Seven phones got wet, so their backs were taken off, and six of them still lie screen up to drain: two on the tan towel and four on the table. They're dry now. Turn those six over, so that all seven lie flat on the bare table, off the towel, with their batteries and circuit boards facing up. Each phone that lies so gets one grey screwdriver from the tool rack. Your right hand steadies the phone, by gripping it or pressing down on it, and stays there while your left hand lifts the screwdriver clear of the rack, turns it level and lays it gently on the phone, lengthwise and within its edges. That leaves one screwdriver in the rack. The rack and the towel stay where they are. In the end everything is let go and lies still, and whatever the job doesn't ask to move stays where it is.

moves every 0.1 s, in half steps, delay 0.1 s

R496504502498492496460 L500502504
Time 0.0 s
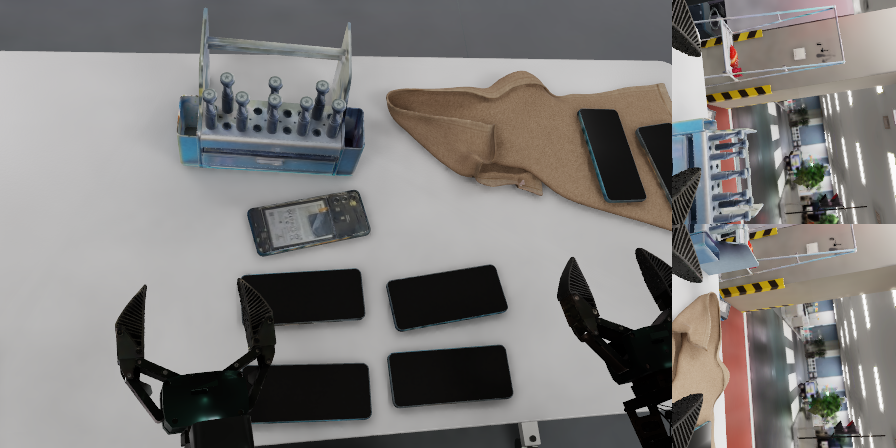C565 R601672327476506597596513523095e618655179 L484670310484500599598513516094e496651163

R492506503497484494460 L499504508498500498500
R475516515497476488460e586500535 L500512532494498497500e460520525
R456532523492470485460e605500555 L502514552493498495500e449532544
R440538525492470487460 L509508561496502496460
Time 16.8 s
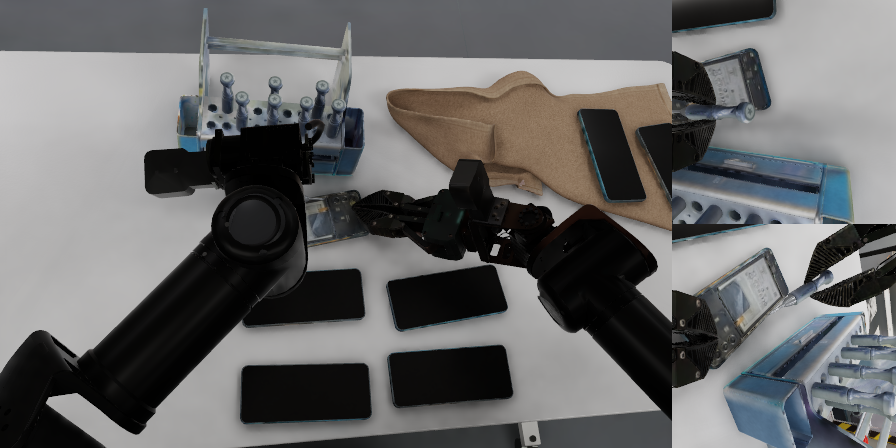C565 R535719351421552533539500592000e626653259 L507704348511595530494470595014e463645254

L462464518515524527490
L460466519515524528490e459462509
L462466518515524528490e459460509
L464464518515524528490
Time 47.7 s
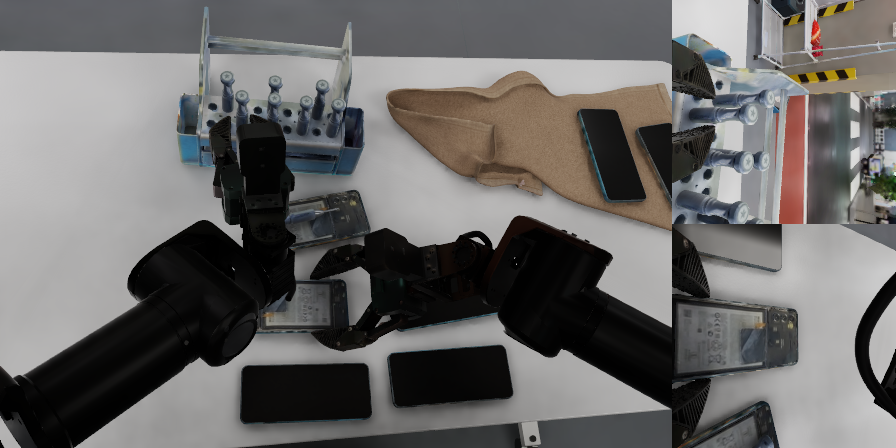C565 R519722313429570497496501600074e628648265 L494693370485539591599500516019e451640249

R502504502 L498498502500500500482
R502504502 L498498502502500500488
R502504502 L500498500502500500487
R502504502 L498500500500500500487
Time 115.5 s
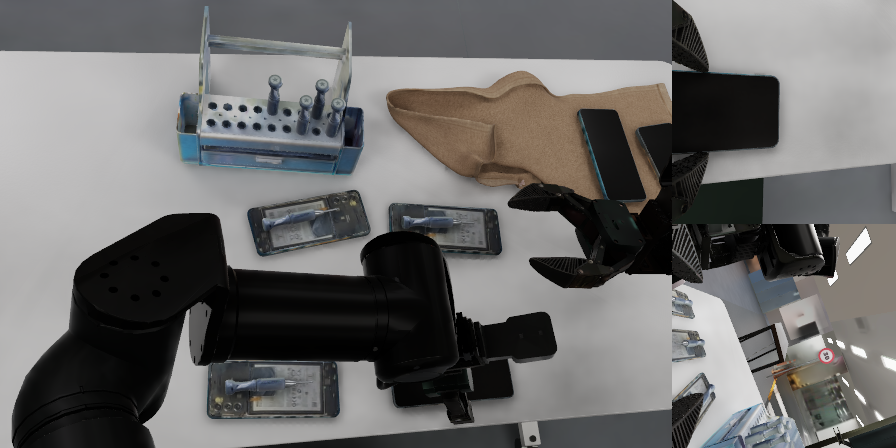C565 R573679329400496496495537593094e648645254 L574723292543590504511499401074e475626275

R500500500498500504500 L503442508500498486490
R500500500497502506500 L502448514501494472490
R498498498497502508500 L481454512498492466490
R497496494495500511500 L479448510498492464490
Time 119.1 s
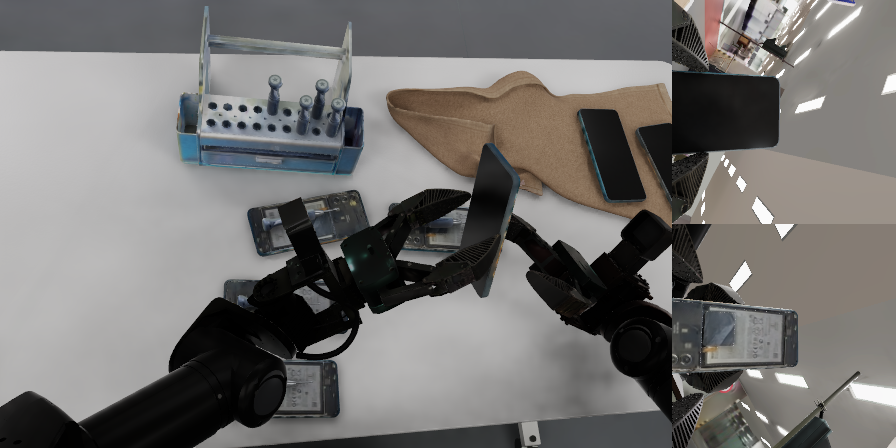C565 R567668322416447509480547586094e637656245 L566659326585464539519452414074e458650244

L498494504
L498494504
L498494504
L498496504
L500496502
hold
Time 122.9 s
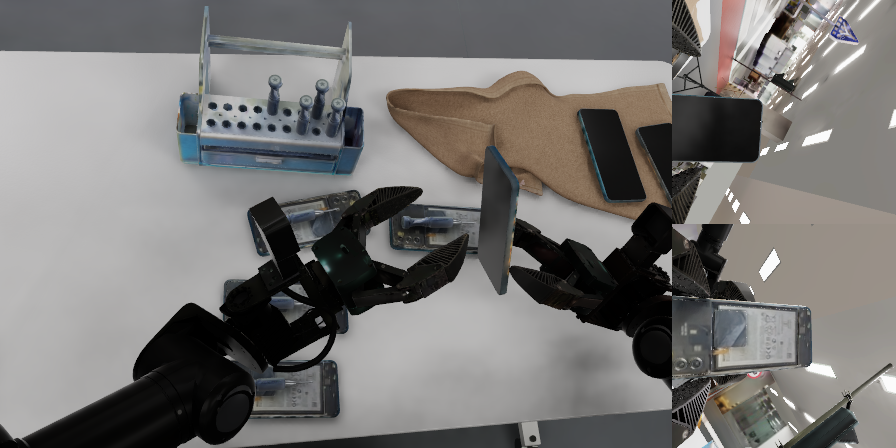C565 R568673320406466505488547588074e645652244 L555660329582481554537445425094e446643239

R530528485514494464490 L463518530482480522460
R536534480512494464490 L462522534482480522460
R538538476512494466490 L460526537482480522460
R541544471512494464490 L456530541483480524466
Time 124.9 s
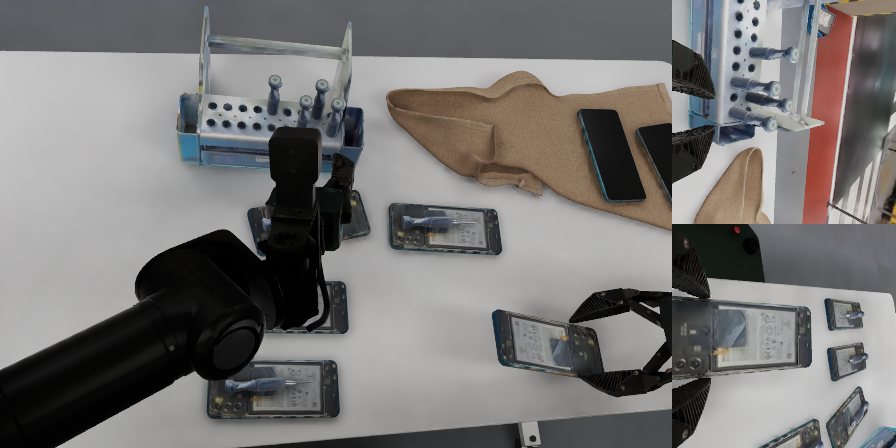C565 R606709299423564494502511599074e676621233 L521689355517554583598480493026e445634249

R519524492508496481490 L483514510496484515500
R519524490508496481490 L487514508496486515500
R513514492505496487490 L489510505495490511500
R509512493505496487490 L491506505497492508500
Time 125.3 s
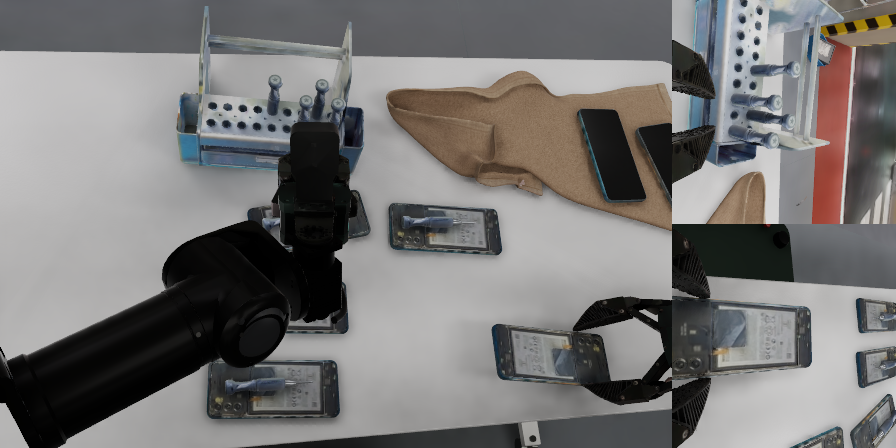C565 R609714297432573496500506600074e677618233 L518691357504557582599490503026e449636252

R506514497505498487490 L493506507497492508500e519512508
R502510498505496489490 L495506507497492508500e523514509
R504512498505496489490 L493504507497490508500
R506512499505498489490 L492508505497490508500
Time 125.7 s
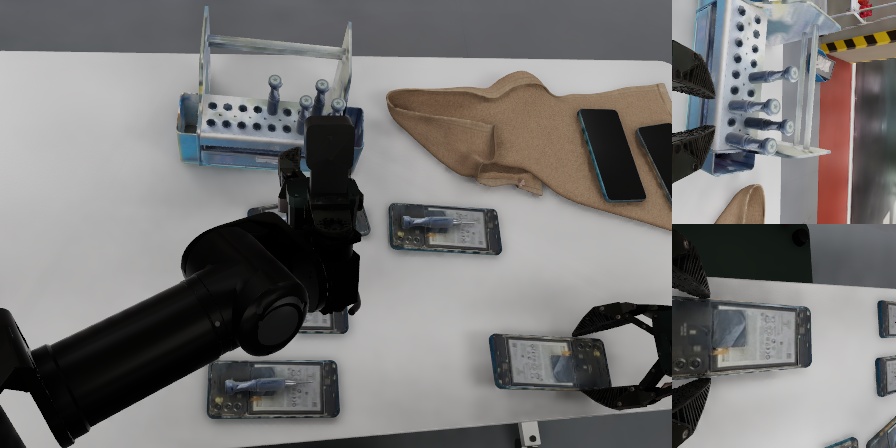C565 R610717296438579497498502600074e677616233 L517691358495558581600496509026e453637255

R504510502505498489490 L495504507499492508500
R502504502503498494490 L496502504498496504500
R500496502 L498502502
R502496504 L496504500
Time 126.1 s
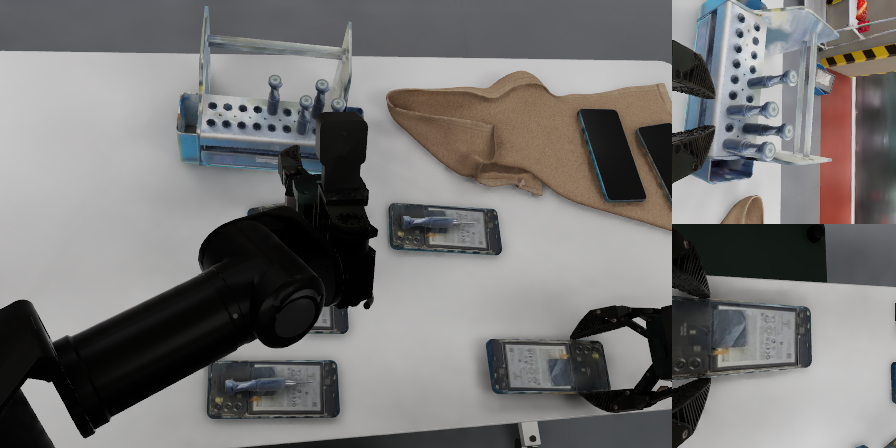C565 R611719296442582498498501600074e678616233 L516691359490559580599499512026e455638256

R500498504 L496504498
R500498504 L498504498
hold
hold
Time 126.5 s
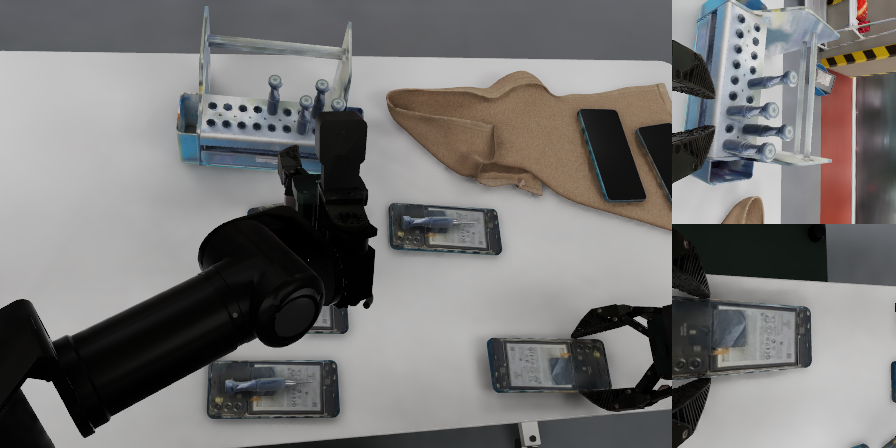C565 R611718296442582498498500600074e678616233 L516692359490559580599499512026e456638257

hold
R500506500 L496506519
R500510500502500496490 L494510535500498500500
R500512498 L492506537
R496508498502500498490 L495502529
R498508500 L495500525
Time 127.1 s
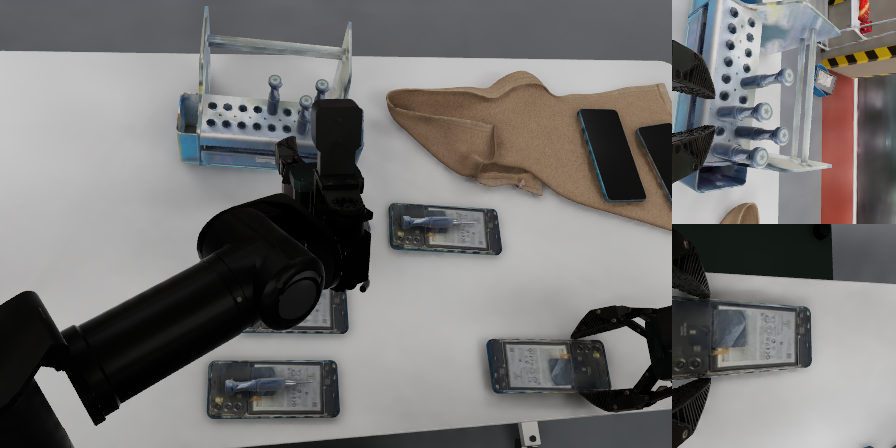C565 R612720297444583499498499600074e677616233 L515694365490559580599499513026e458638259

R498508498 L498498520
R498508498500500498490 L498498518
R500508498 L500498518
R498506500 L498498516
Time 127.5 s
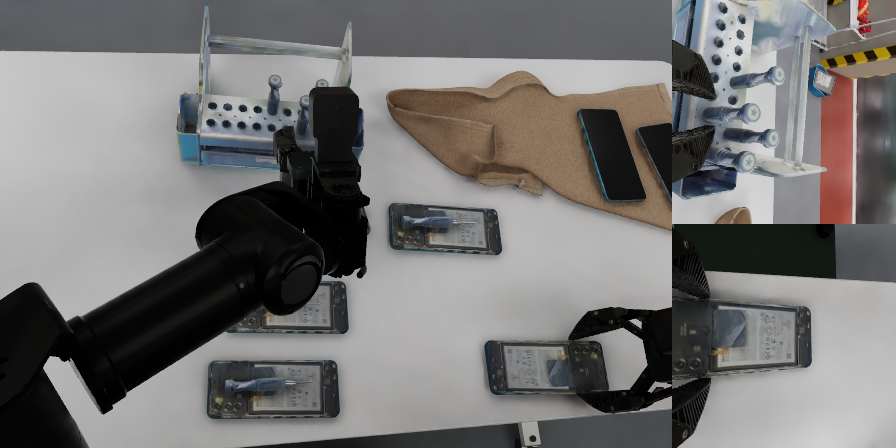C565 R612722296446584499498499600074e677617233 L514694369490559580599499513026e459637260

R498504500 L499496512
R500506500 L499498508
R500508500 L502498504
R500508500 L500498502500500500474
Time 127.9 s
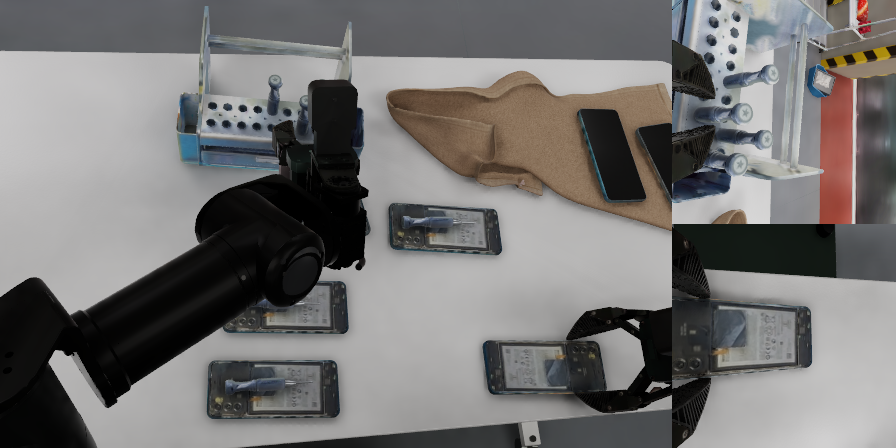C565 R611722297445584500498499600074e677618233 L514694370490559580599499513026e460637261

R502504498 L500496502500500500474
R502504498 L500496502502500500482
R502504498 L500496502502500500487
L502498502500500500487
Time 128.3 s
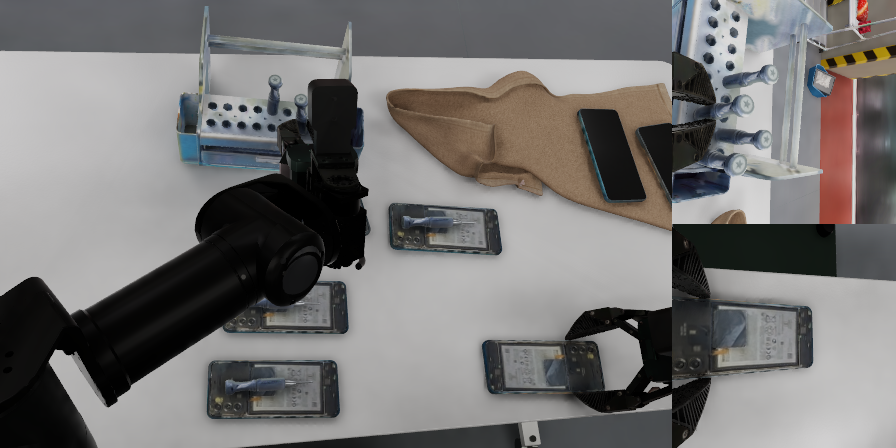C565 R611723297445584500498499600074e677618233 L514694370490559580599499513013e460637261

L502498502500500500487
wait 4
L500482500
R500504500 L500464500
L500440502
L500430502
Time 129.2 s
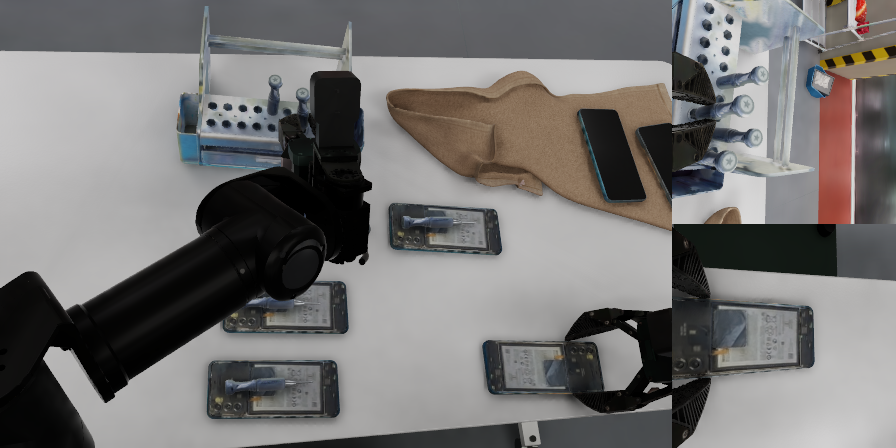C565 R611723297445584500498499600074e677619233 L514688370489559580599499513013e459635262

L500448502
L503474494491498491490
L504494481480496482490
L506488479477496476490
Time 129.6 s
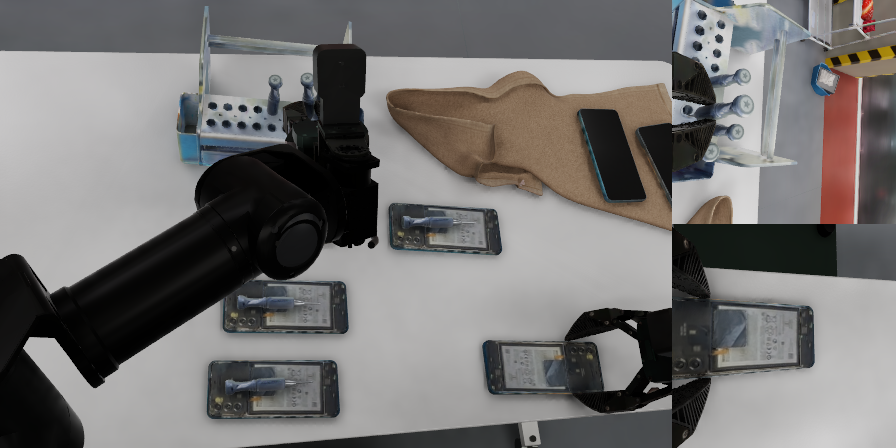C565 R611723297445584500498499600074e676619233 L516681369493565575599494515013e457632263

L509490475475494475490
L515494470473494475490e502504500
L519498468473494475490
L526506463471490473490
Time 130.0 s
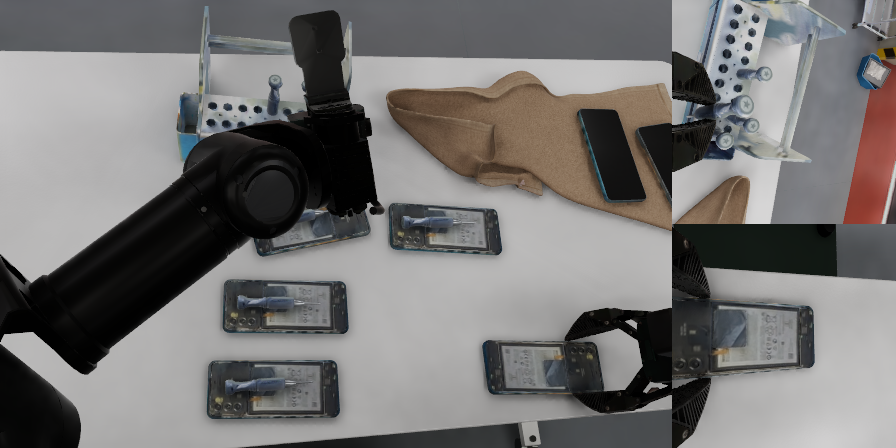C565 R611723297445584500498499600074e676619233 L519679363504579561595478521013e457631264

L531510456471490475490
L539510453471490477490
L541514449469490477490
L548516446471490477490
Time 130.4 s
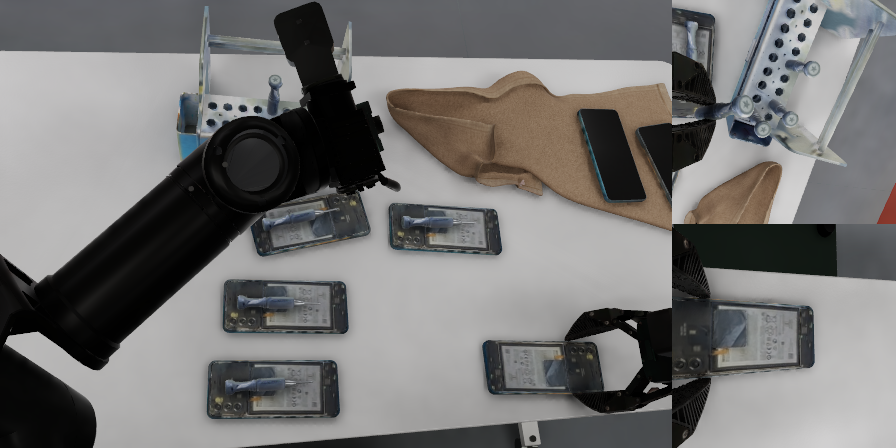C565 R611723297445584500498499600074e676619233 L527681353515589544589468534013e459633264

L546518447474488481490
L536516460480492486490e502500502
L540514461483494488490e500496504
L542516457481492488490
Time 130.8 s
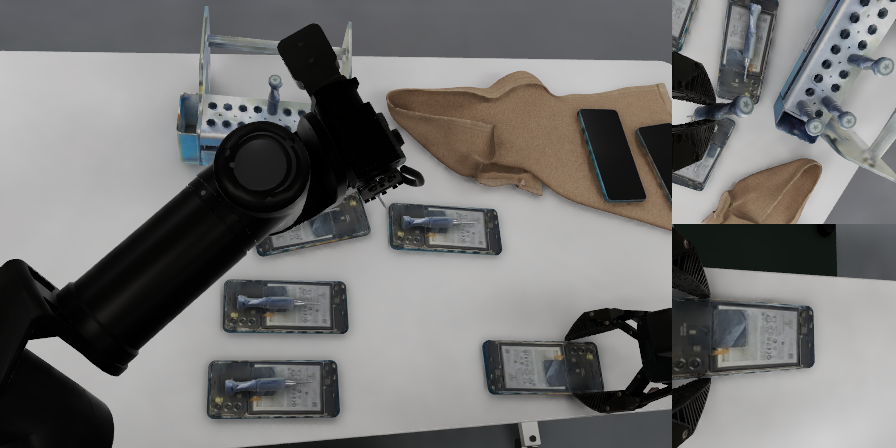C565 R611723297445584500498499600074e676619233 L535683345523592531581464546014e462635264

L547518453481492488490
L547520453481492488490
L551520452480490486490e510506501
L557520447478490486490e508504501
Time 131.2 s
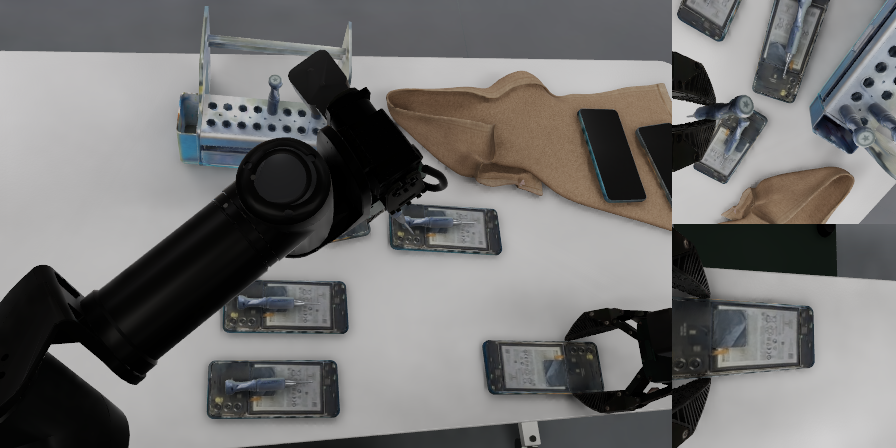C565 R611723297445584500498499600074e676619233 L545686336531593520574463557014e465638263

L553522448481490490490
L557520451483488490490
L558526445481490490490
L540518461487494493490e507498505
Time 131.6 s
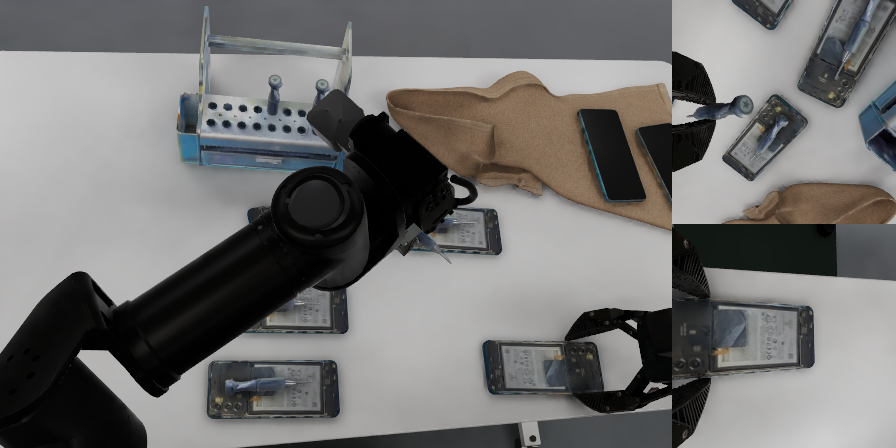C565 R611723297445584500498499600074e676619233 L556690327537592511566466567014e468640263

L538518464487492493490e503494508
L544520463487488493490
L559522451485488492490
L542518461489494495490
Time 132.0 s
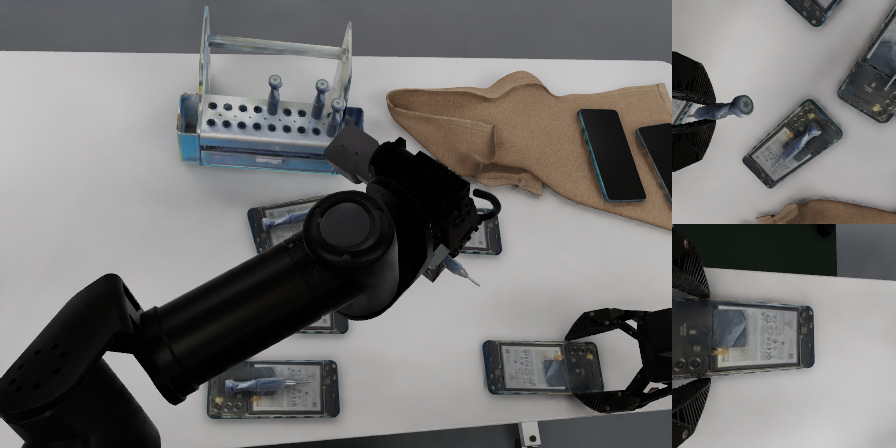C565 R611723297445584500498499600074e676619233 L565693320541591506558469575014e471642263

L540518465489492495490e512504503
L548522462487486491490e518506502
L557526453485488492490
L538518466489492495490
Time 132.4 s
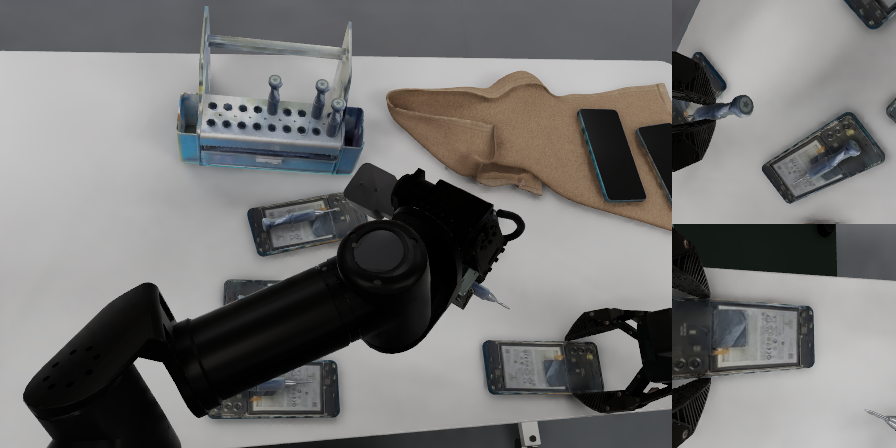C565 R611723297445584500498499600074e676619233 L574697314546589502549472582014e476645262

L540522465491490495490
L550526464489484493490
L563530451487482491490e537522486
L538520466491488495490e519510494
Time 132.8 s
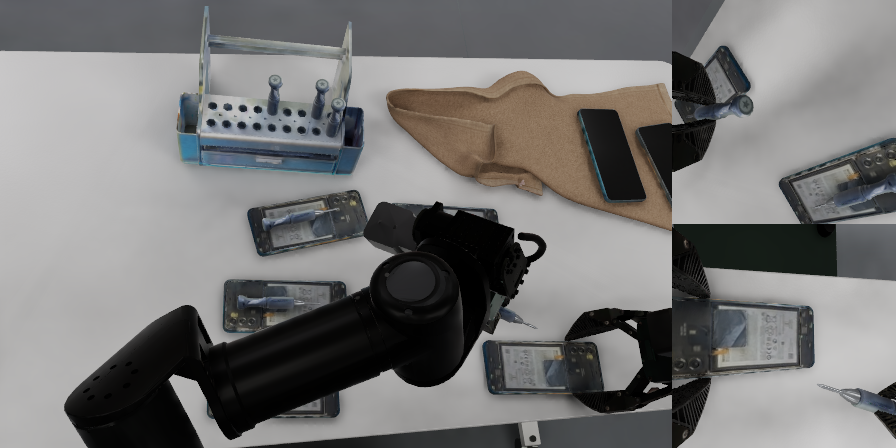C565 R611723297445584500498499600074e676619233 L584701308550587502538476589014e483649259

L537524468491488495490
L549530466491480493490
L552534458489480491490
L542534465491478493490
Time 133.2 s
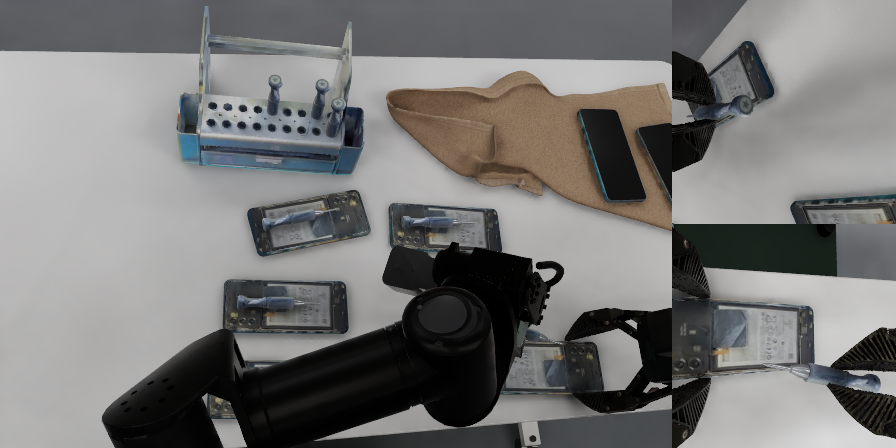C565 R611723297445584500498499600074e676619233 L593705302554584503526479594014e489653255

L531532474493478495490
L530526477493482495490
L522522483495486494490
L511514489498492496490e501504494
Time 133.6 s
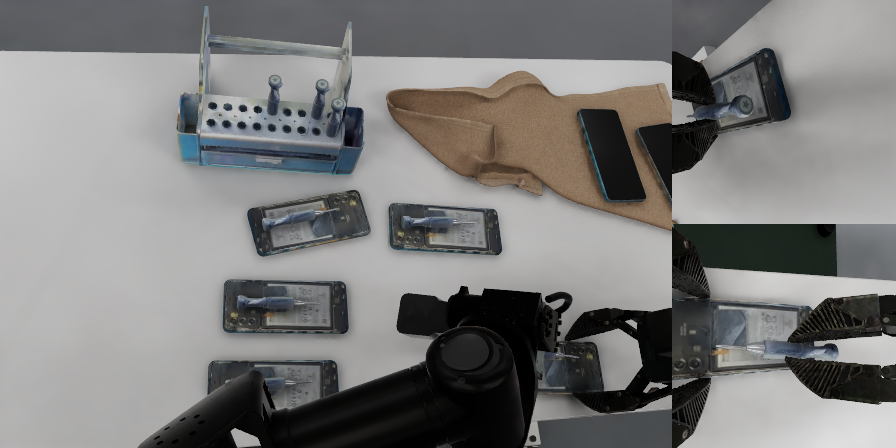C565 R611723297445584500498499600074e676619233 L599710298557582508512482598014e494658249

L503516492498490498490e497504494
L502516498500488498490
L507518489500490496490
L507516489500490496490
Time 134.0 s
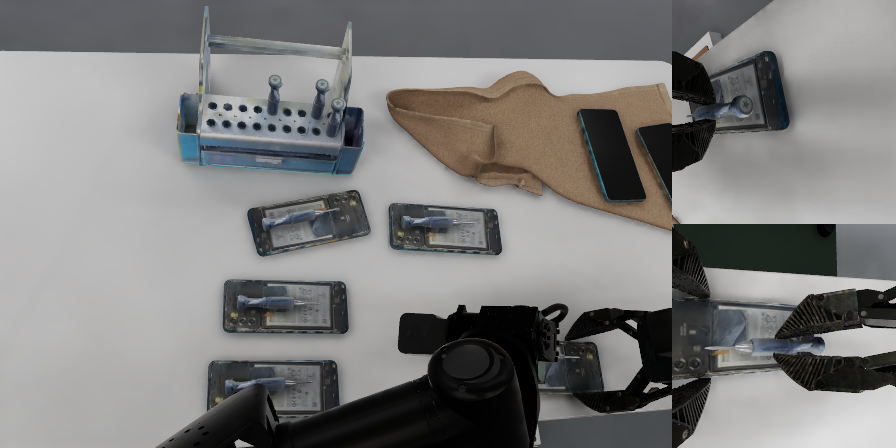C565 R611723297445584500498499600074e676619233 L600713298558581512505482598014e495659246

L507514493500490498490
L507514493500490496490
L505512493500492498490
L499510492e498502498
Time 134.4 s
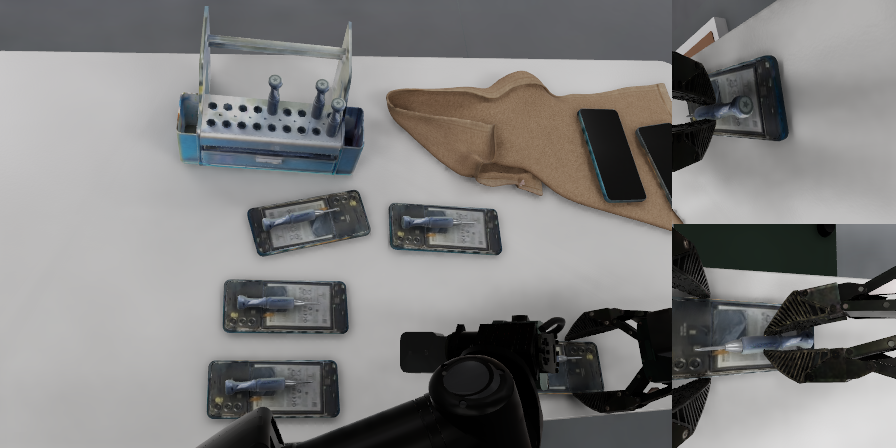C565 R611723297445584500498499600074e676619233 L601715297558580516497482598014e497661243

L500504496e496498504
hold
hold
hold
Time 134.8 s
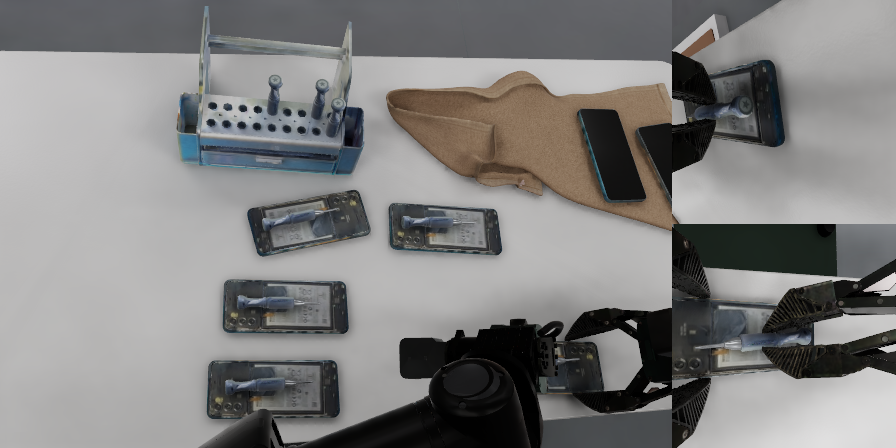C565 R611723297445584500498499600074e676619233 L601716297558580517497482598014e497661243

L500502496
L502502496
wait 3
L500504500498498498490
L500508500
L498506502500498500514
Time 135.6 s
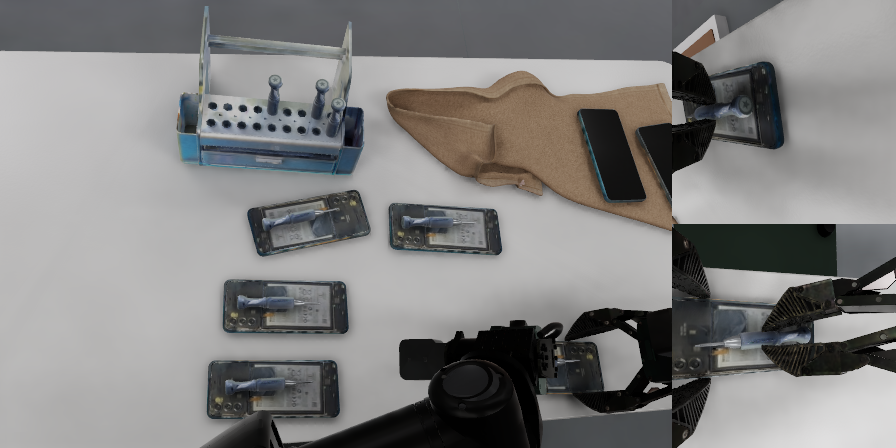C565 R611723297445584500498499600074e676619233 L601716296558580516497482598014e497661242

L498502504500498500514
L500502504500500500512
L500502504500500500506
hold
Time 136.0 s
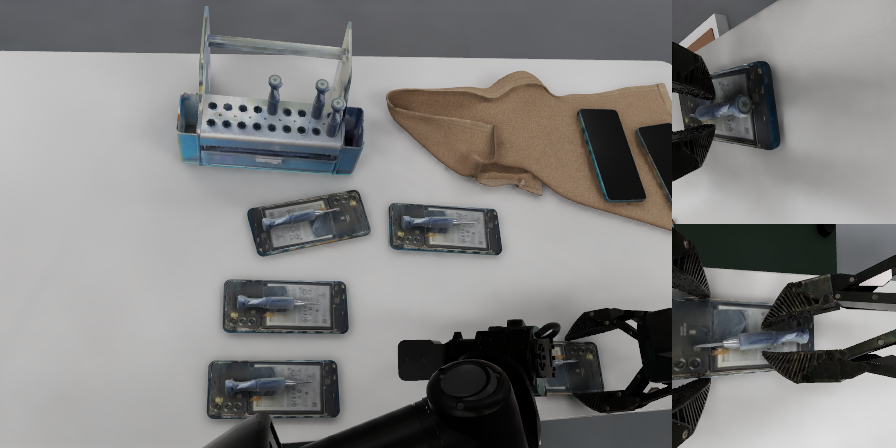C565 R611723297445584500498499600074e676619233 L601717297558580516496482598025e497661242

hold
hold
R500500500500500498522 L492474499
R500500500500500498522 L481450496
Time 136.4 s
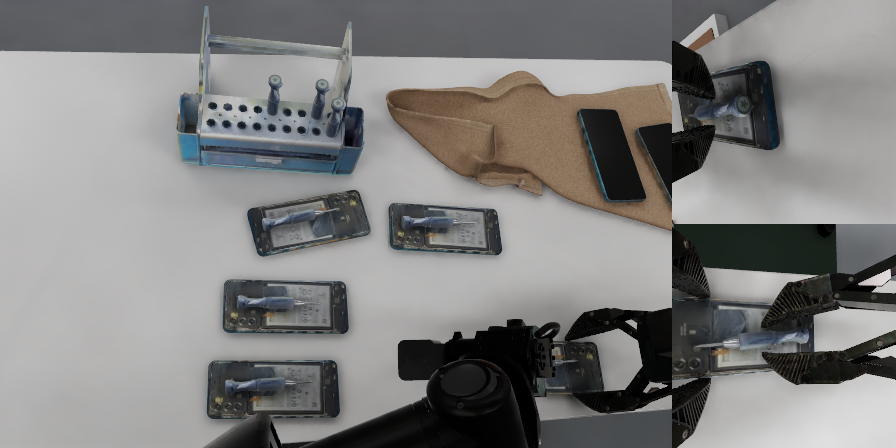C565 R612724296446584499498499600075e676619233 L601716296558580516496483599026e496661242

R498498500502500500518 L488456501
R496496502502500502510 L494476503504500498500
R506478499 L496490502504500500540
R518460498 L496494502506500499540
